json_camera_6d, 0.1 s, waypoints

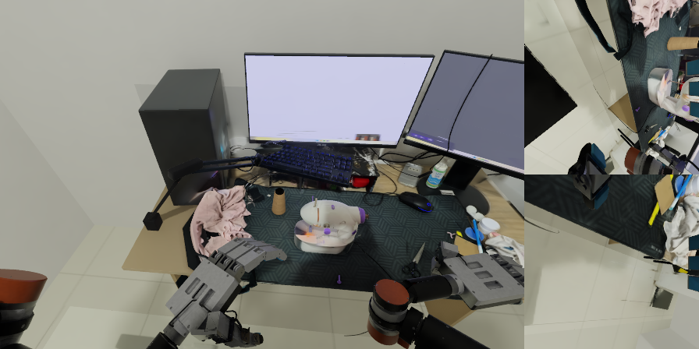R 529 296 659, 12 76 64, -90 -19 39, 141, tips -101 -34 150, -164 -200 127, -135 -219 125, -105 -237 123. L -14 297 553, 44 67 60, 10 -70 71, 145, tips -105 36 147, -158 206 126, -127 222 126, -95 235 127. Base. Camera 743, -1 -75 -66
{"right": {"position": [0.529, 0.296, 0.659], "rotation": [-0.414, 0.619, -0.667, -0.903, -0.187, 0.387], "gripper": 0.141, "thumb": [-0.101, -0.034, 0.150], "index": [-0.164, -0.200, 0.127], "middle": [-0.135, -0.219, 0.125], "ring": [-0.105, -0.237, 0.123]}, "left": {"position": [-0.014, 0.297, 0.553], "rotation": [-0.894, 0.246, 0.374, 0.104, -0.699, 0.708], "gripper": 0.145, "thumb": [-0.105, 0.036, 0.147], "index": [-0.158, 0.206, 0.126], "middle": [-0.127, 0.222, 0.126], "ring": [-0.095, 0.235, 0.127]}, "base": [0.000, 0.000, 0.000]}

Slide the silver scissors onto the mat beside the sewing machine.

{"right": {"position": [0.529, 0.296, 0.658], "rotation": [-0.414, 0.620, -0.667, -0.903, -0.186, 0.387], "gripper": 0.142, "thumb": [-0.102, -0.034, 0.150], "index": [-0.164, -0.200, 0.127], "middle": [-0.135, -0.219, 0.125], "ring": [-0.105, -0.237, 0.123]}, "left": {"position": [-0.015, 0.297, 0.554], "rotation": [-0.894, 0.249, 0.372, 0.102, -0.697, 0.710], "gripper": 0.144, "thumb": [-0.104, 0.036, 0.147], "index": [-0.157, 0.205, 0.127], "middle": [-0.127, 0.222, 0.126], "ring": [-0.095, 0.234, 0.127]}, "base": [0.008, 0.006, 0.003]}
